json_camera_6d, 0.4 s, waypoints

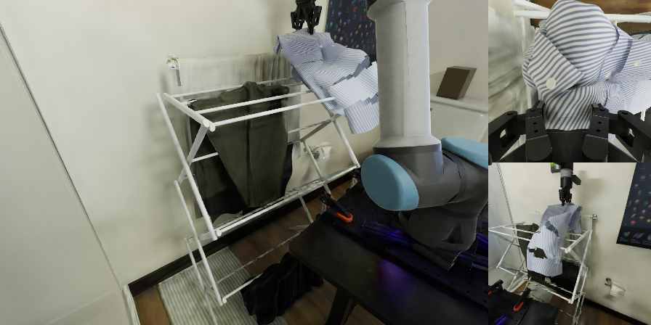R 232 -489 910, 7 90 42, 54 33 -78, 45. Camera 459, -1 -86 -51
{"arm": {"position": [0.232, -0.489, 0.910], "rotation": [0.840, -0.281, 0.464, 0.538, 0.325, -0.777], "gripper": 0.045}}

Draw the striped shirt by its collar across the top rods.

{"arm": {"position": [0.229, -0.462, 0.933], "rotation": [0.840, -0.284, 0.462, 0.538, 0.327, -0.777], "gripper": 0.006}}
